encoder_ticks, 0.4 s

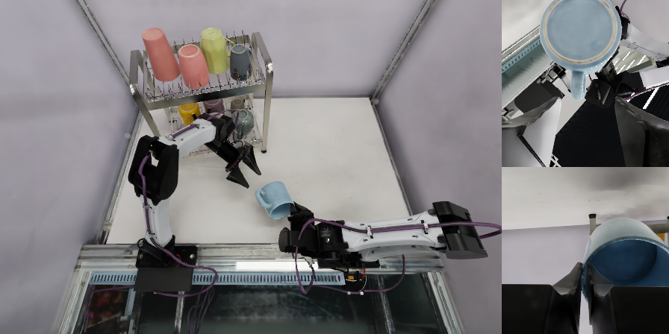R joints 88 61 28 -42 42 -107, 145 -121 104, 68 19 -71, -19 98 8, 6. L joints -27 116 88 -69 63 -29, 224 13 164, -45 -77 -45, 35 -62 70, 59. Camera -125 2 848, 50 2 -87, 0 -100 -2
3050,2737,2369,1572,2522,825,6,1741,3373,3044,1259,2769,1714,59

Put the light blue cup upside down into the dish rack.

3053,2731,2386,1522,2608,850,0,1730,3373,3049,1281,2804,1755,60
